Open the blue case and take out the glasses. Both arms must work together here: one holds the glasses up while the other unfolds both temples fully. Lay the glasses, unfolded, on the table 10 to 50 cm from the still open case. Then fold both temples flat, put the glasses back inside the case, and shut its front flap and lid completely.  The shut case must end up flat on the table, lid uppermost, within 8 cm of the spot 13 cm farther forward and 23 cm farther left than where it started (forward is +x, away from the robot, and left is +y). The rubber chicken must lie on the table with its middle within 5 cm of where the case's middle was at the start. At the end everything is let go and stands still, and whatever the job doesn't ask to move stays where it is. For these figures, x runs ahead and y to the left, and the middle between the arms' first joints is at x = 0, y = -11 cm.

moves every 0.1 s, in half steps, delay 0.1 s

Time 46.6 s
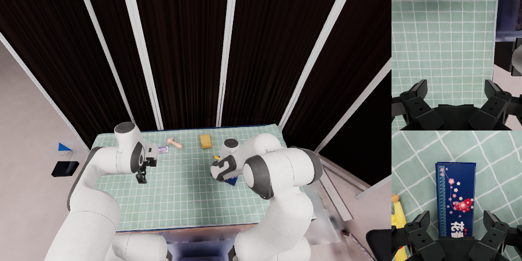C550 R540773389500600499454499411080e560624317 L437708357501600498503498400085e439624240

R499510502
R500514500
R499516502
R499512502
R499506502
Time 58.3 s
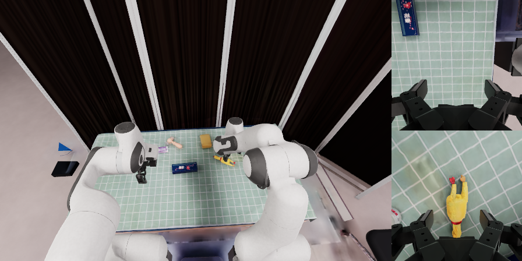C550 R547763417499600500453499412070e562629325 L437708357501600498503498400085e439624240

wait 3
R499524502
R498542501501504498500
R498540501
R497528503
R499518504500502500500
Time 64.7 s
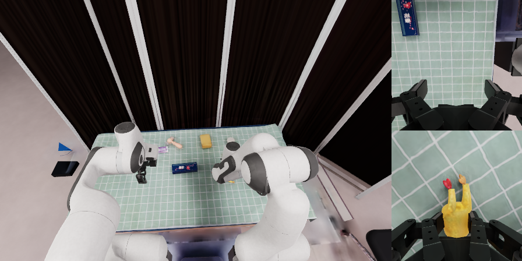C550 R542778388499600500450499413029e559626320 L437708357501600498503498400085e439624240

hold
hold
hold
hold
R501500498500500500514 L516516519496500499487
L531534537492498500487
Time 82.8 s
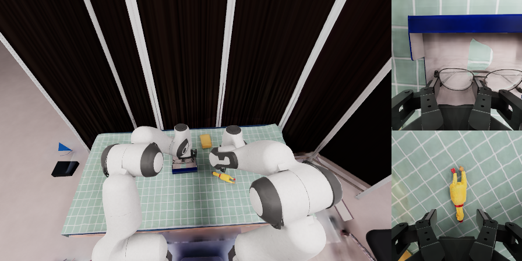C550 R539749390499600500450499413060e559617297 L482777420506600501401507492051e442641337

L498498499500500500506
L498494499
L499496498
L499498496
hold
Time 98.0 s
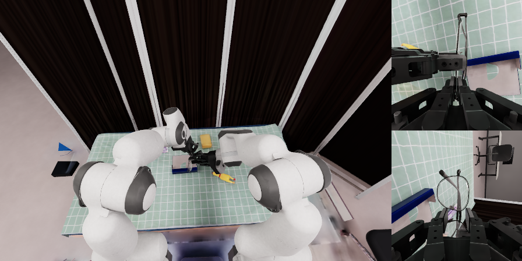C550 R489735393410542513458409506032e560620308 L491732401526596493405527513003e444619303

R504504501498500499485 L497498503
R500498500499498502489 L496502501
L496502501
hold
hold
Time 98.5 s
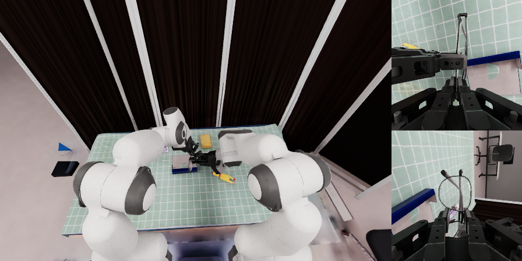C550 R490736393410543513458410507022e560620308 L491732401526596493405527513003e444619302

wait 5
R502498501500500500519
R502498501500500500519
R502500501500502500516
R506506500501502496506
R502506499
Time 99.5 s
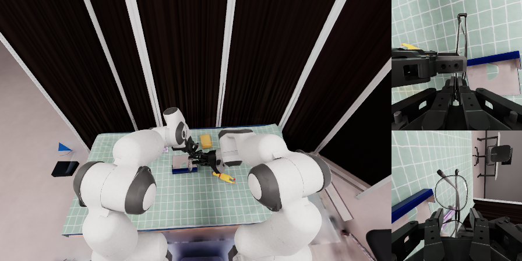C550 R490735393410542513458409507040e561620308 L490732401526596493405527513003e444619303

R494498500 L505498497
R496500501 L505498497
hold
hold
hold
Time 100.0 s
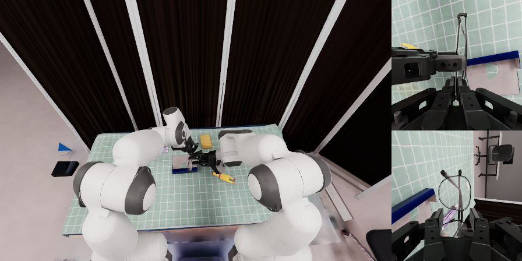C550 R490736393411543513458410506040e560620308 L490732401526596493405527513003e444619302

hold
R521490497
R541480494
R554472492
R550474491
R535486495520492503500 L492506498488478497497
R525492498542486505500 L482512497477456494497
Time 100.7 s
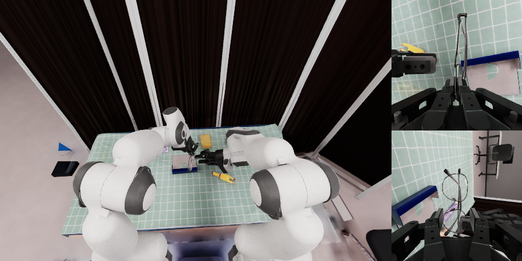C550 R500731392410542514458410503040e561618302 L490732401527596492404527509003e444620303

R522498502550484507500 L475516500473452491497
R522496504550484505500 L479514503474454489497
R519494505550484505500 L484510498473454491497
R517496505550484505500 L484510500475452491497
R514500504548484507500 L481512501475452491497
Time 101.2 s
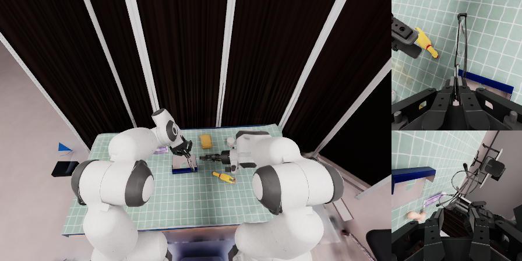C550 R505729393407532517464418455040e564619304 L485735400540590484414531459003e441621306

R513500506548486507500 L480514499473454491497
R509502506550484505500 L480514497473454491497
R505504505550484505500 L482512499475452491497
R500506506550484505492 L482512497475452491497
R500508508550484507492 L480514499473452491497
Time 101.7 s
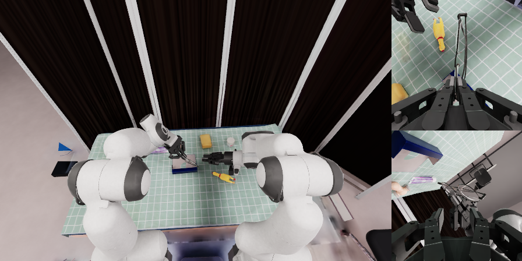C550 R507729394403519516476449417039e568622311 L480738399555582485446521419003e438621308

R496508507548482505491 L479512501473452491497
R496508507548482505500 L480514499475454491497
R496508507548484505493 L482514497475454491497
R496510507548484505500 L480514499475452491497
R499508504528490503500 L488508499486472496497
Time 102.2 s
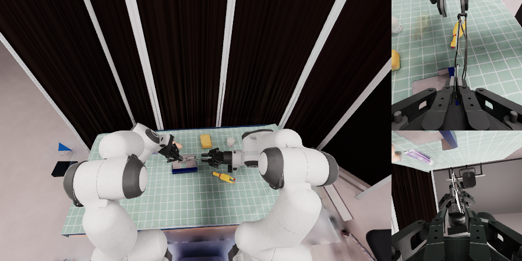C550 R505731396401510508492493401025e573627321 L474741399567574493489500401003e436622309

R501502502506496502500 L496502499
R503496497 L506496502
R501496498 L499500502
L498502501
L498502501
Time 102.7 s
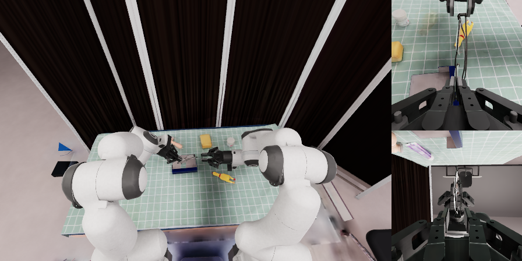C550 R505732396401509506494500400024e574629324 L473742398568573496497497400003e436621308

hold
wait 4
R481502503
R457504505 L501500502
R455506505
R472504503
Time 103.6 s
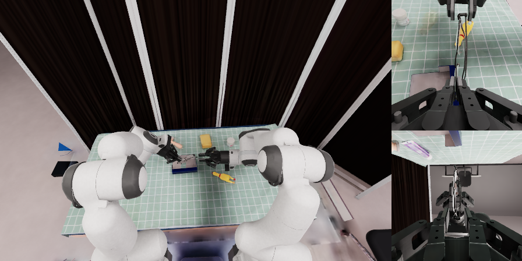C550 R500732396400508504495500400024e573629325 L473742399568573496497497400003e436621308

R496500501 L499502498496498499497
R501500496 L499502496492492500497
R497500487 L498502493485486500497
R498498483 L498500491483482502497
R498496477 L497498487475474502497
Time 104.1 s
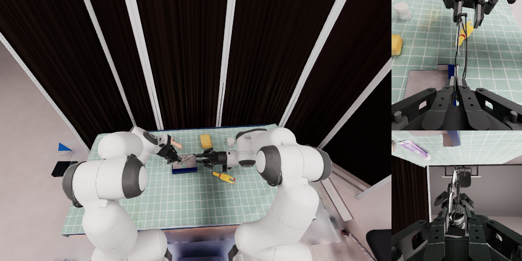C550 R498733395400509505495500400024e572629324 L473743398568573495505489401003e436622308

R495494472 L498498483468466502497
R499492465 L501496480463460500497
R502490463 L504494478458454501497
R511484466 L504492478458454503497
R515482467 L506492479458454503497
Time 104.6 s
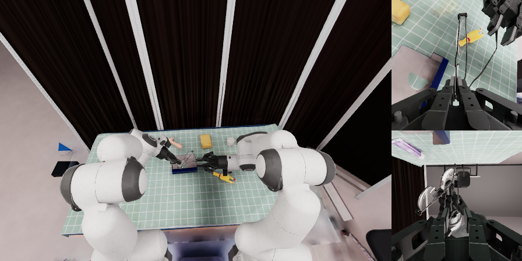C550 R498731387400509505495500400024e570625319 L473742394568573495540457419003e436620305

R520480470 L507492481458454501497
R522480473 L509490482458454501497
R523476477 L510486484458454503497
R524474479 L512484485458456503497
R525476484 L512486487462460502497
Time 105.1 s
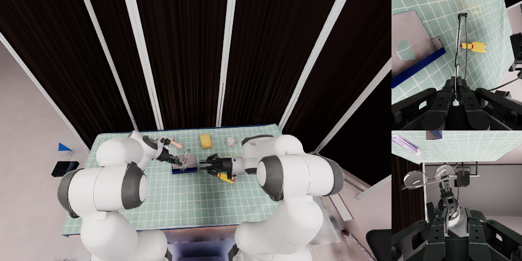C550 R503726380400508505495500400024e568621310 L475740389568573495568434467003e438619301

R523480490 L511490489467462501497
R518484494 L510490492475470502497
R514488495 L510492494481478501497
R509492496 L504494499487486501497
R507494498 L502496499494492500497
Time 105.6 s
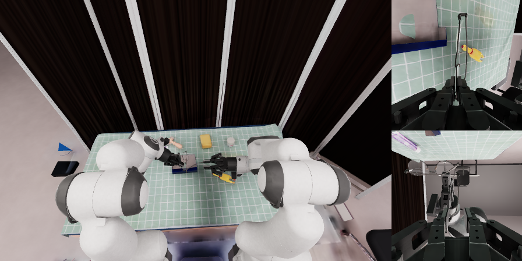C550 R508721379401509505495500400024e567619305 L477738387568573496573432505003e439618297

R512498495 L500498500500498500497
R519500493 L498500501504504499497
R531502494 L497502503506506500497
R534500497 L497502503506506500497
R525494490 L504494501484482500497
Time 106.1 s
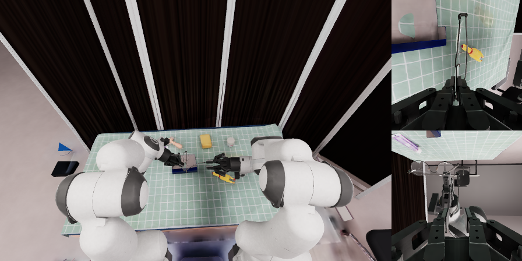C550 R513721378401509505495500400024e568619304 L477738387568573495573432503003e439618297

R516488486 L511488497460458502497
R506492487 L518482496456452503497
R502498492 L521480499456452503497
R493508502 L518482501456452503497
R489514511 L515486504456452503497
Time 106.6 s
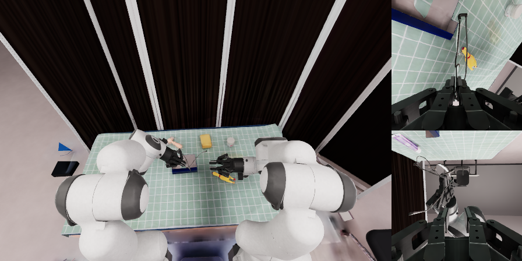C550 R516719376400509505495500400024e568618302 L480735387568573496563444553003e440617295

R479522523 L516484508456452503497
R475526533 L518484511456452503497
R468532541 L515486512456452503497
R467536547 L512488516454452502497
R458542555 L510492517454452502497
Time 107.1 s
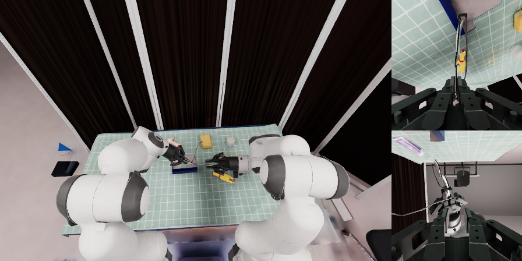C550 R510726383400509505495500400024e571622311 L483732390568573496528478593003e441617295

R455546560 L509494519456452503497
R471528540 L507496512475474502497
R492508514 L503498503496496501497
R507494498
R503496497
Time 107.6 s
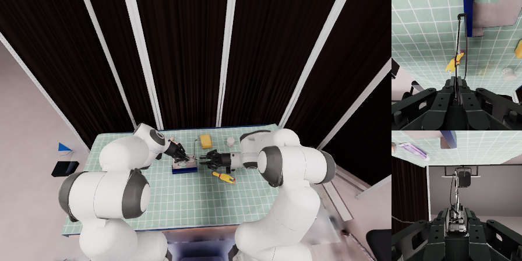C550 R503733392400509505495500400024e573628323 L485731393568573496503502600003e441618297

hold
hold
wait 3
R485502500 L500498500
R471502501
R469504500
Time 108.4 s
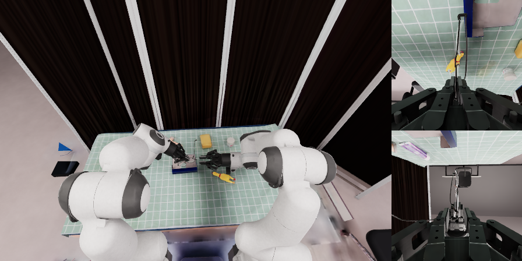C550 R502732392400508505495500400024e572628322 L485731393568573496503502600003e441618296

R479504503
R496502507 L501500498504504499497
R499500510 L501500496508508500497
R500500515 L498502493513514499497
R500500516 L498502493516518500497
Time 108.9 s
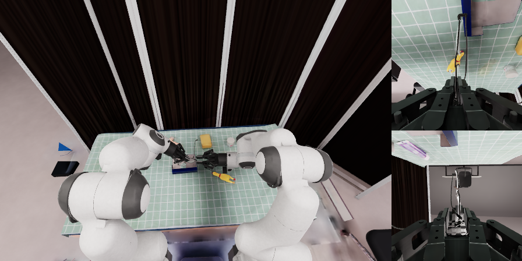C550 R498733393401509505495500400024e571628324 L485731392568573496508497600003e441617296

R500500523 L494506490525526498497
R501498527 L493506488533534499497
R506494533 L489508487538540498497
R508492533 L489510487542544497497
R514488533 L486512490542546497497
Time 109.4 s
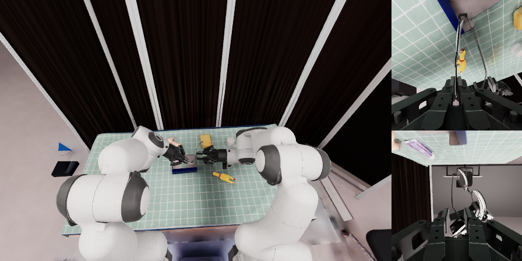C550 R499732400401508506494500400024e572630326 L483732389568573496538469587003e441617294

R519484530 L484512490542544497497
R522480525 L485512494542544497497
R525480521 L485514494542546497497
R527478515 L486516498542546497497
R527474514 L485516500542546497497
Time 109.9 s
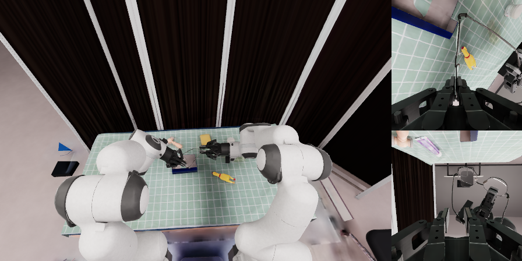C550 R504727408401509506494500400024e573630327 L480735387569573496567439543003e440617294

R527474507 L484514504538540498497
R524478502 L486512505535536499497
R519484499 L490510506527528499497
R515486498 L493510504519522499497
R509490496 L495506505513514499497
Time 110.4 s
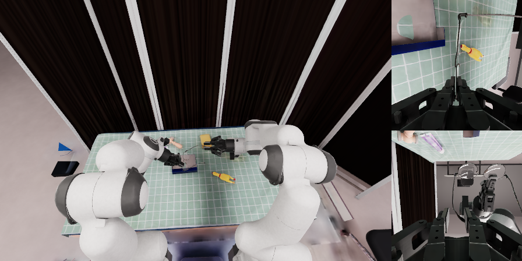C550 R509722409401509505495500400024e574629324 L477738387569572496572431498003e439618297

R510492501 L496506501508510500497
R518496503 L499504496499502502497
R526498505 L499504496496496501497
R536498503 L500502494493496502497
R539498502 L500502494493496502497
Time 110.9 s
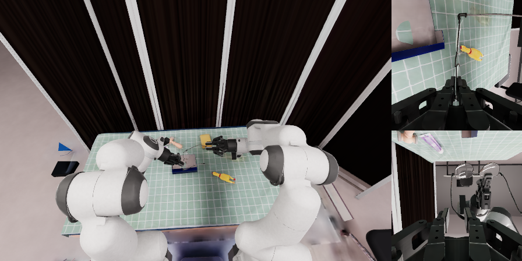C550 R513722409401509505495500400024e575629323 L477738388569572496572431495003e439618298

R525498500 L499502496
R507498498
R495500497
hold
hold
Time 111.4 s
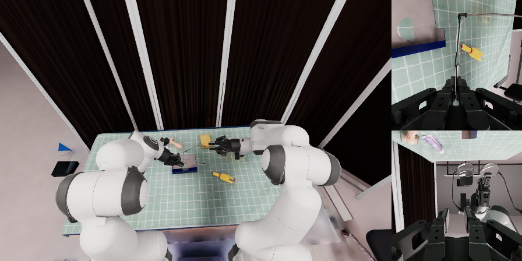C550 R516721409400508505495500400024e576629323 L477738388569573496573431497003e439617296

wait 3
R525484500 L510510463500496516497
R551470501 L518520426501494535497
R568460501 L527522399503494544497
R562462500 L525518405501494542497
R525482498 L516524415500494539497
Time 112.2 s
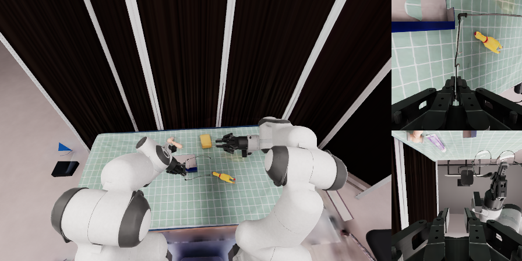C550 R527715409401509506494500400024e578627320 L481742373549587498587451500003e444616280

R502496499 L516524415499494541497
R492504498 L520522410501494542497
R498504501 L519520412501494542497
L516528424502494540497
L511536435500494539497
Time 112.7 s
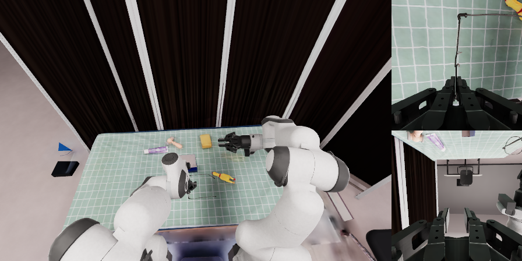C550 R529714409401509505495500400024e578627319 L486748350514599500599486504003e451618260

L506550460500496523497
L503558480500498506497
L497574495
L498580499
L501546502
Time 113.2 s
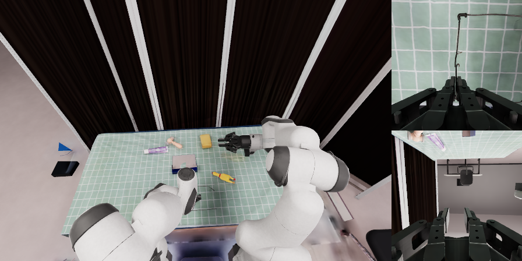C550 R529714409401509505495500400024e578627319 L487763341500600500600500507003e455618266

L499512504
L499492502
L501496498
hold
hold
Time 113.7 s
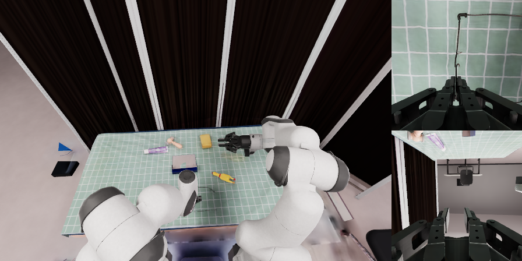C550 R529714409401509505495500400024e578627319 L488766342500600500600500507003e455617275

hold
hold
hold
L500504500
L500508500
L500510500
